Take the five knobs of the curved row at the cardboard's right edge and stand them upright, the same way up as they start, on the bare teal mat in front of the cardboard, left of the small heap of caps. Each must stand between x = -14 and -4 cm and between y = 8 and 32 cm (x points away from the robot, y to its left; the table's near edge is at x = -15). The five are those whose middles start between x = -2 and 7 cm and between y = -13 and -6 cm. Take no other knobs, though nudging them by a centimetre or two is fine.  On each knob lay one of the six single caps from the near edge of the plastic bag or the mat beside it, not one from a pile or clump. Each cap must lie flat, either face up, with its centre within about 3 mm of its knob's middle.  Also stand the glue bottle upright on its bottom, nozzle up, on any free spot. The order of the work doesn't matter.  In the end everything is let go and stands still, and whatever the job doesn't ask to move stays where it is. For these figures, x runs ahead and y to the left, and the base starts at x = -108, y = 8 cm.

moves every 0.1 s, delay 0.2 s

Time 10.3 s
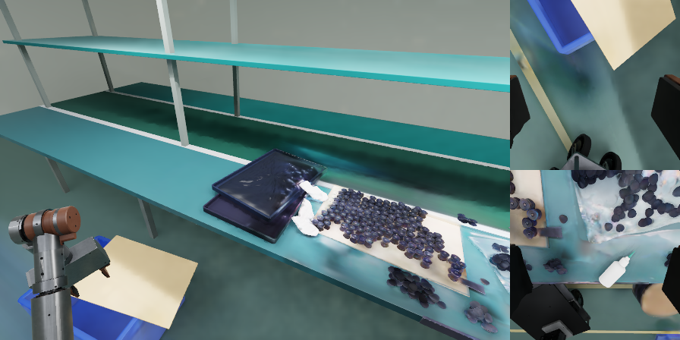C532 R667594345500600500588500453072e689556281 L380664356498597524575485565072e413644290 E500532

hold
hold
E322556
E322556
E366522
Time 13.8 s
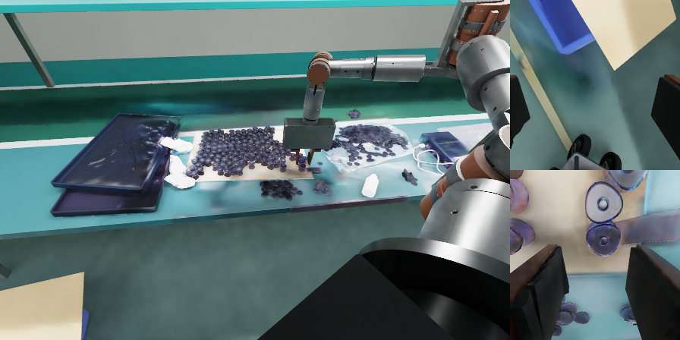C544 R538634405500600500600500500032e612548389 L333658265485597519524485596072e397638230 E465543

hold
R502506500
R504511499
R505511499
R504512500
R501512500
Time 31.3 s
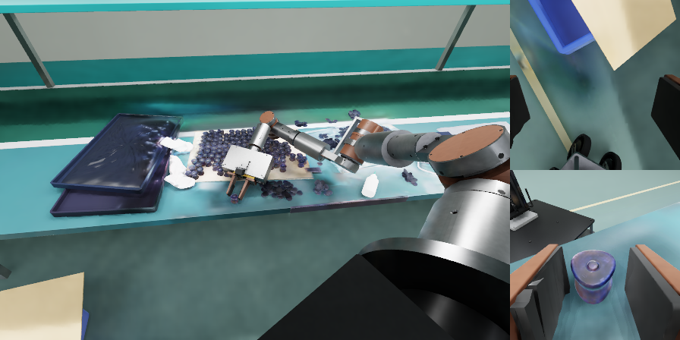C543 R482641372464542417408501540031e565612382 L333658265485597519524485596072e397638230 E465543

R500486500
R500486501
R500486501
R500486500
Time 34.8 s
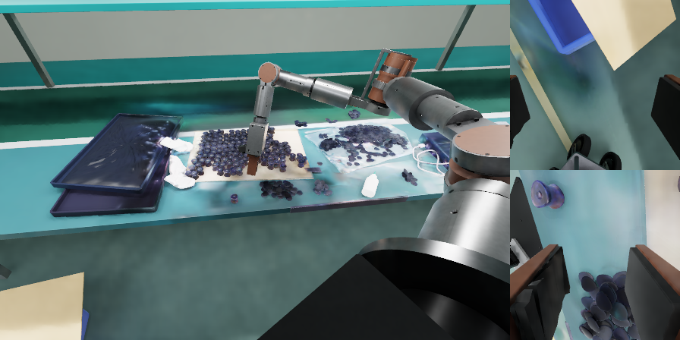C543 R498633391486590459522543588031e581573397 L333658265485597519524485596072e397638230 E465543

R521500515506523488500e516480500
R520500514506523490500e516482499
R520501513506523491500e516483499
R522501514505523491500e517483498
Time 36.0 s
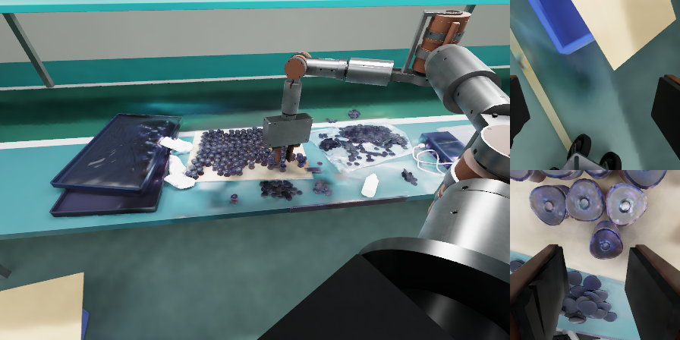C544 R523635407496599490597506524031e600553394 L333658265485597519524485596072e397638230 E465543

R518502505503517497500e511493496
R517502504503516498500e511493495
R515501503502515498500e510494496
R514501503502514498500e509495496
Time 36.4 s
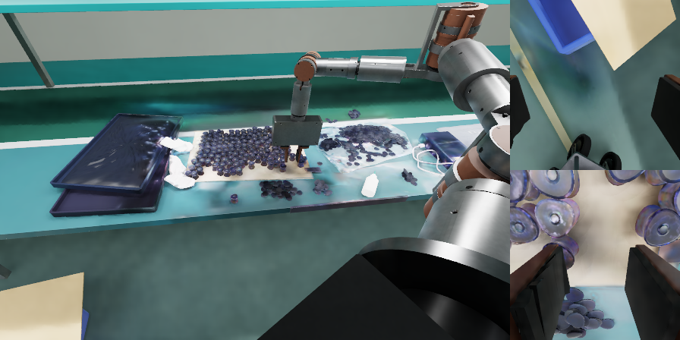C544 R531636409498600495600502498031e605550392 L333658265485597519524485596072e397638230 E465543

R512502503502512499500e509496496
R510502502502510499500e508497497
R509502501501508499500e506497497
R507501501501506500500e505497497
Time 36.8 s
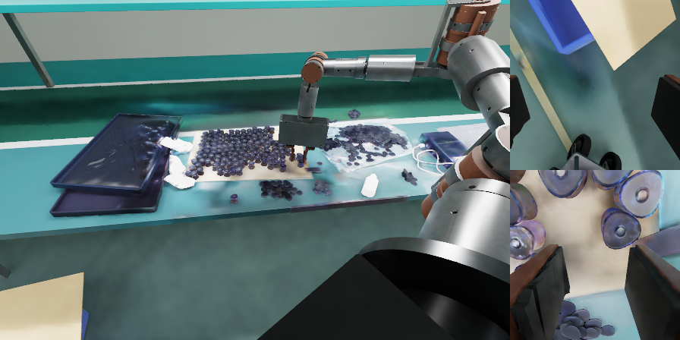C544 R536636410500600499598500480031e609548391 L333658265485597519524485596072e397638230 E465543

R505501501501505500500e504498498
R503500500e502500499
R502500500e501500500
hold
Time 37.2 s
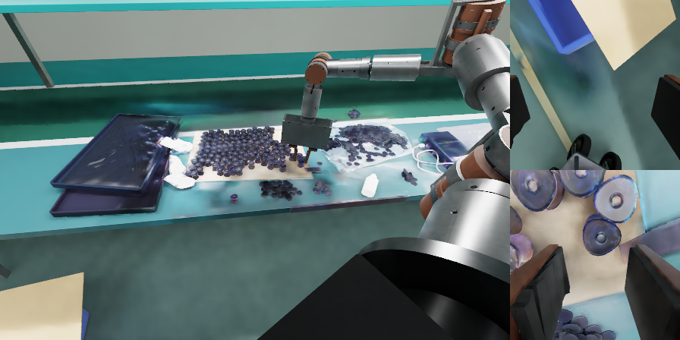C544 R538637410500600500596500474031e610547390 L333658265485597519524485596072e397638230 E465543

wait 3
R501504502
R502506503
R501509502
R500511501
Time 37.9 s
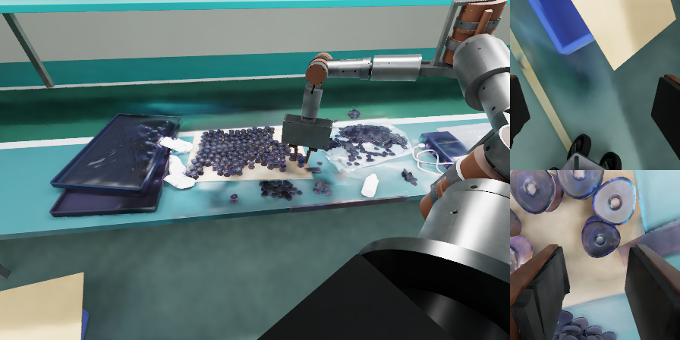C544 R538637410500600500596500473031e610548390 L333658265485597519524485596072e397638230 E465543

R501511500
R501510499
R501507499
R501504500
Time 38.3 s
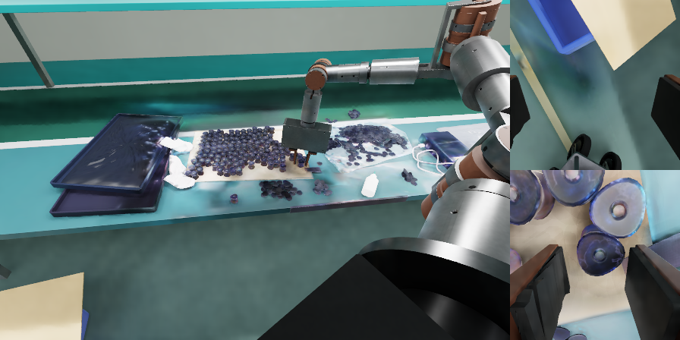C544 R538642411499600500596501473031e610549390 L333658265485597519524485596072e397638230 E465543

R500502500500500500482
R500501500500500500482
R501500500500500500493
R501500500500500500493
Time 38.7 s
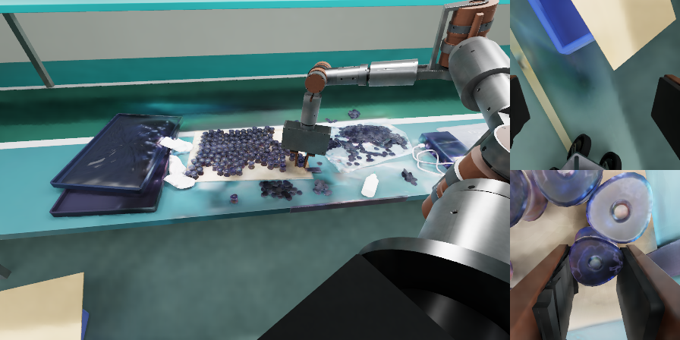C544 R538643411499600500596500473021e610549391 L333658265485597519524485596072e397638230 E465543

R500501500500500500493
R500495500
R500488500
R500486500
R500486501
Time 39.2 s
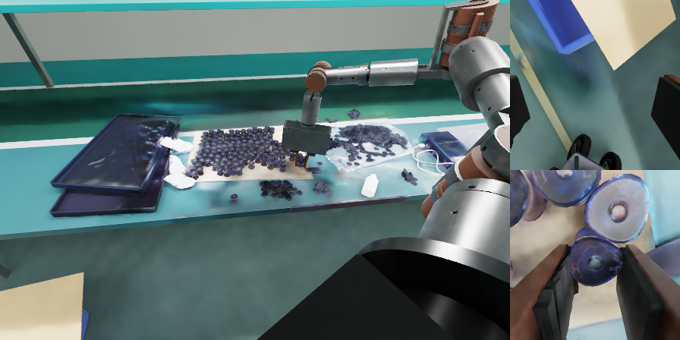C544 R539641411500600500596500473021e610548390 L333658265485597519524485596072e397638230 E465543

R499486501
R499490500
R499496500
hold
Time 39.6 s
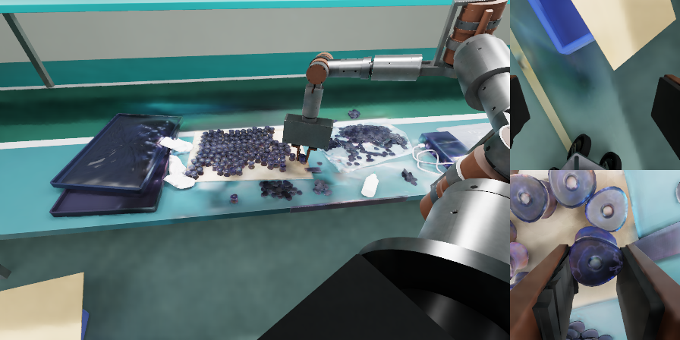C544 R539636411500600500596500473021e611547390 L333658265485597519524485596072e397638230 E465543

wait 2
R495500500e494499502
R481500499500496499490e481497507
R462500497500492499490e463496513
R445500492499489500490e449494514
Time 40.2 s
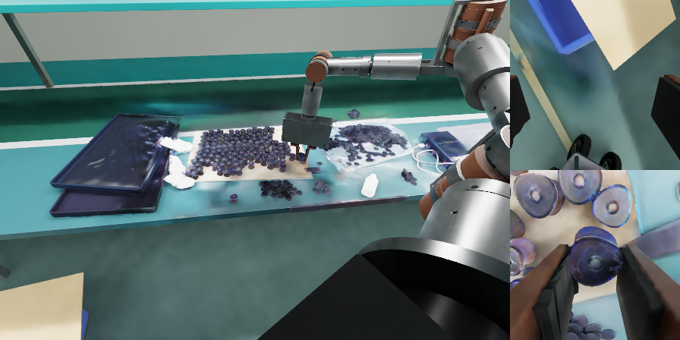C544 R535635411500600500597500475021e605546391 L333658266485597519524485596072e397638230 E465543

R433500486499486500490e436492513
R424500479500484499490e425492509
R421501472501484499490e421493502
R420502465501484500490e420494495
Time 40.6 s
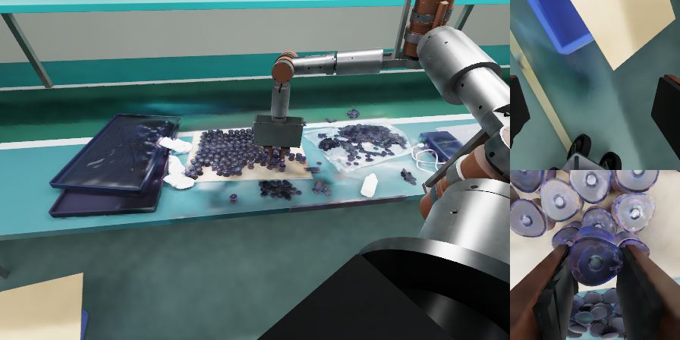C544 R507635405501600499600499495021e581544395 L333658265485597519524485596072e397638230 E465543

R423503458500484500490e422495488
R432503456500485500490e430497483
R445503459500487500490e444498482
R460502466500491500490e459499484
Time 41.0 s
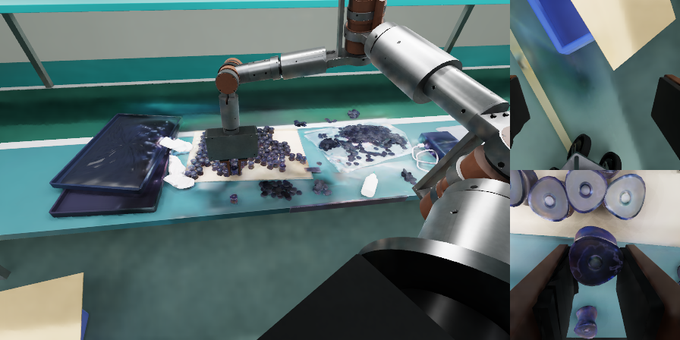C544 R475636389500600500598500518021e551542392 L332658265485597519524485596072e397638230 E465543

R476501478500495501490e476499489
R491501491e491500496
hold
hold
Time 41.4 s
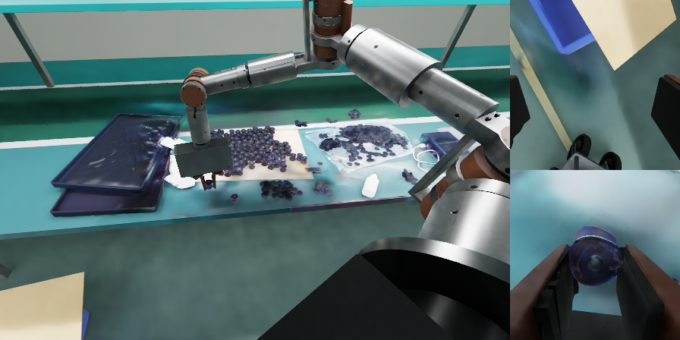C544 R463637378500600499596500527021e537542388 L333658265485597519524485596072e397638230 E465543

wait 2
R500506500
R500511500
R500513500
R500512500
R501510500
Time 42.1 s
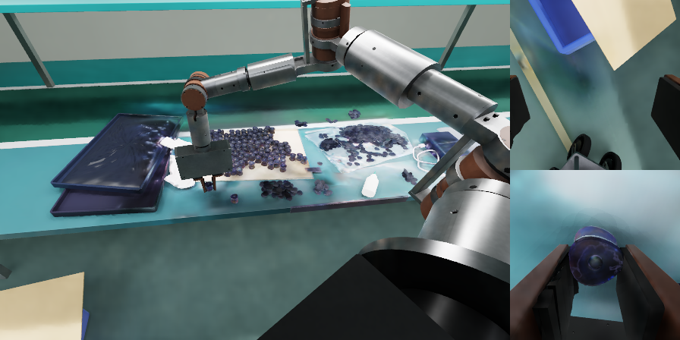C544 R463640379499600499597501526021e537543388 L333658265485597519524485596072e397638230 E465543

R501507500
R500505500
R500504500
R500502500500500500514
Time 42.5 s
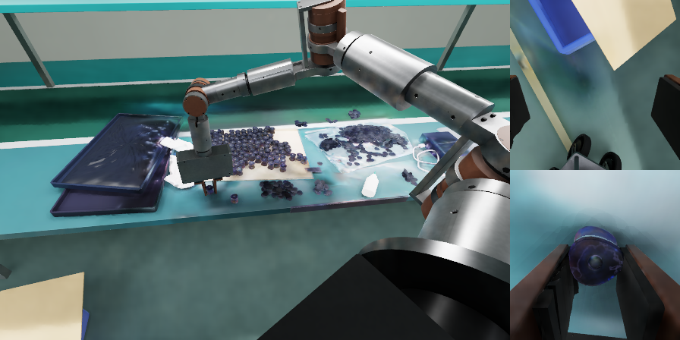C544 R463643379500600499597501526021e536545388 L333658265485597519524485596072e397638230 E465543

R500500500500500500510
hold
hold
hold
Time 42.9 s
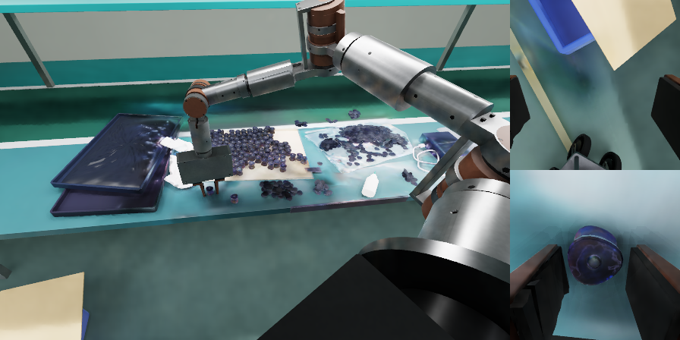C544 R463644379500600499596501526031e536545388 L333658265485597519524485596072e397638230 E465543

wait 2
R500495500
R500488500
R500486500
R500486500
R500486501
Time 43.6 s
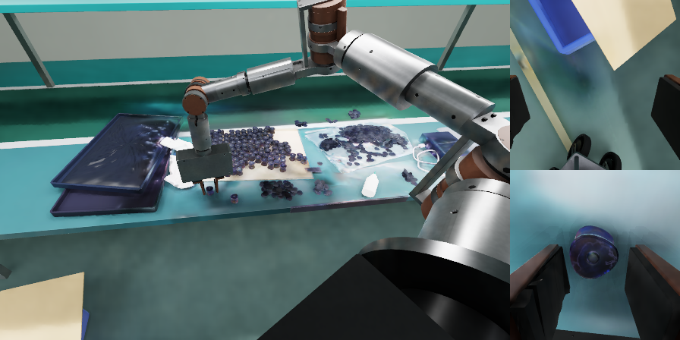C544 R464641379500600500596500526031e536543388 L333658265485597519524485596072e397638230 E465543

R499491500
R499497500
hold
hold
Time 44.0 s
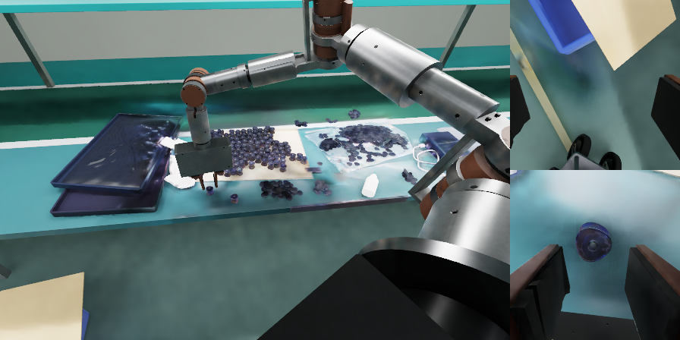C544 R464637379500600500597500526031e538541388 L333658265485597519524485596072e397638230 E465543

hold
R504500504e503500502
R517499517500499499500e517501508
R535499532500498499500e536502514
R552499543500498500500e555503519
R565499548500498500500e568504518
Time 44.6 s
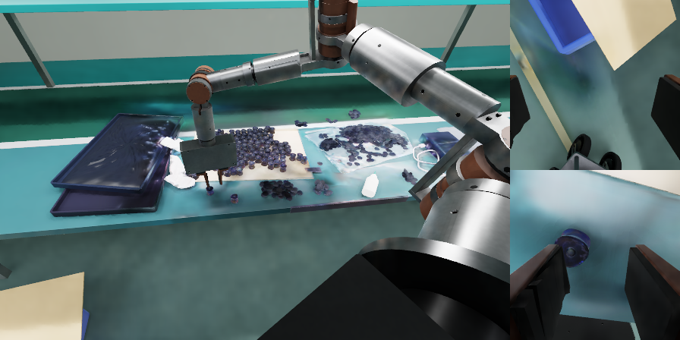C544 R471636386500600499596500529031e547542391 L332658265485597519524485596072e397638230 E465543

R577499549500499500500e579505514
R585500544500498500500e585506507
R588501537500498501500e586508499
R586502528500499501500e583509491
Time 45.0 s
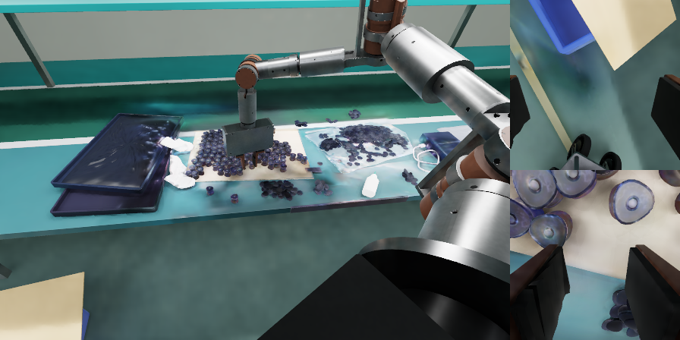C544 R503636406501600500594499534031e576544395 L333658265485597519524485596072e397638230 E465543

R579502520500499500500e573509485
R567502512e560508483
R550502506500500501500e545506484
R530501503e527503489
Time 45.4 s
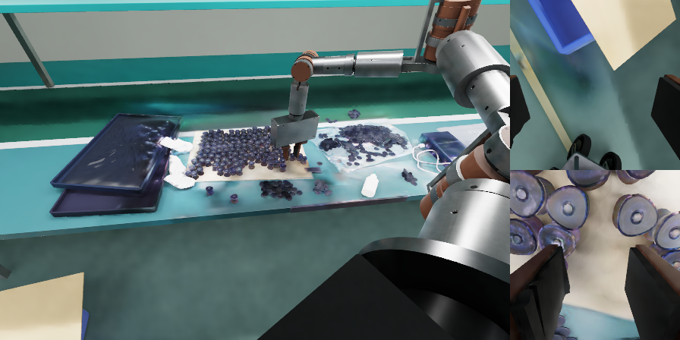C544 R536637415501600500593500536031e604547392 L333658266485597519524485596072e397638230 E465543

R512500501e509501496
R502500500
hold
hold
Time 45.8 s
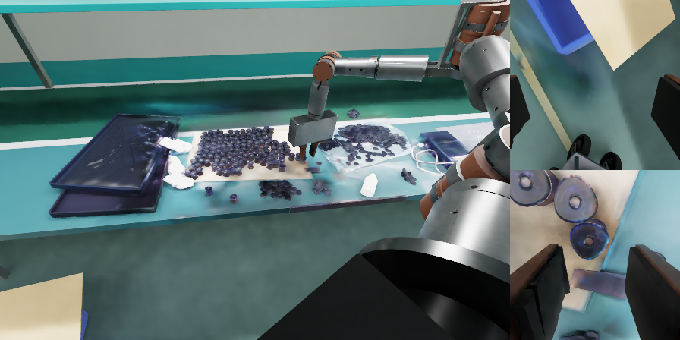C544 R543637415500600500593500537031e614548389 L333658265485597519524485596072e397638230 E465543

hold
R498503500
R496506499
R498509499
R500511499
R500511499
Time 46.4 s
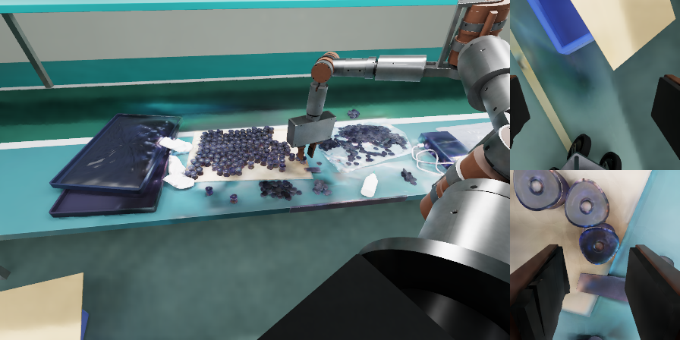C544 R542639415499600500593501537031e613548389 L333658265485597519524485596072e397638230 E465543

R500510500
R501507500
R501504499
R500502500500500499482
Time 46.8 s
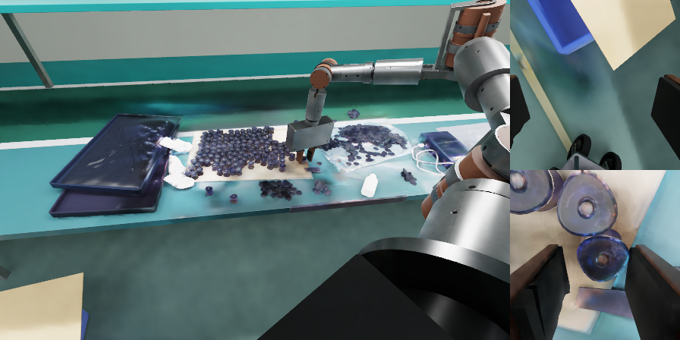C544 R542642415499600500593501537031e612549390 L333658265485597519524485596072e397638230 E465543

R500501500500500499482
R500500500500500500493
R500500500500500500493
R500501500500500500493
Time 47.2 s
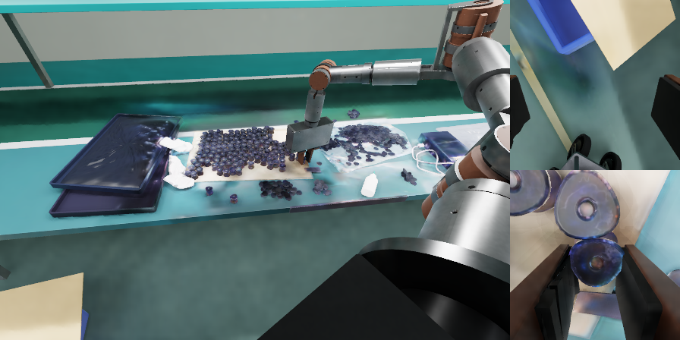C544 R542643415500600500593500537021e612549390 L333658265485597519524485596072e397638230 E465543

R500495500
R500488500
R499486500
R499486500
R499486501
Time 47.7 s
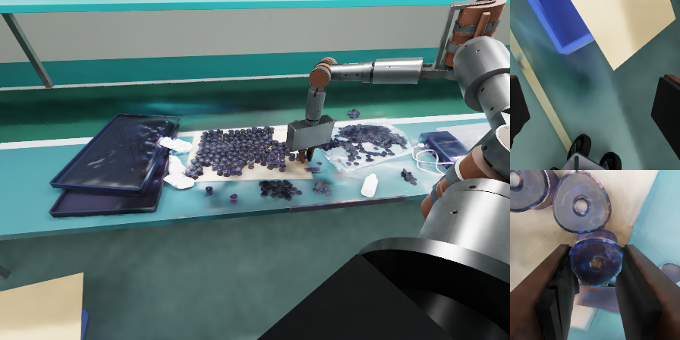C544 R543640415501600500593499537021e612548390 L333658265485597519524485596072e397638230 E465543

R500490501
R499496500
hold
hold
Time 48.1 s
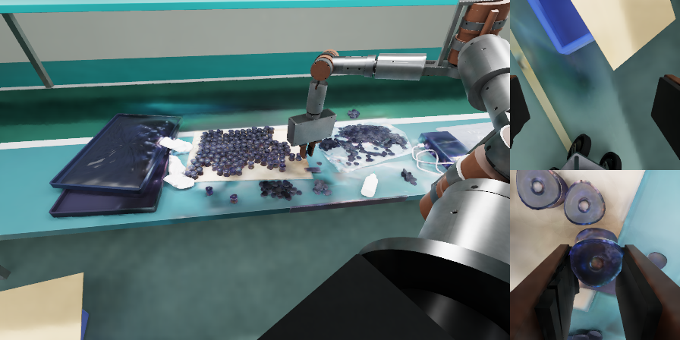C544 R543636415501600500593499537021e612547389 L333658265485597519524485596072e397638230 E465543

hold
R494500499e496500502
R479500497e482498507
R459499493500502500490e465495513
R441499486e448493516
R429499478500502500504e437493515
